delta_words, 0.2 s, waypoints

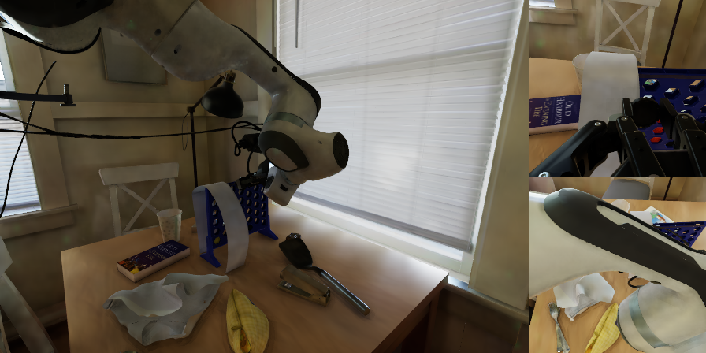R -64 193 746, -62 36 69, 73 -6 68, 31. Camera 461, 0 23 97, 100 1 0

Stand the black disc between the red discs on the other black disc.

R right 42 up 2 away 49 tipaway 7 ccw 1 tipleft 11 close 31
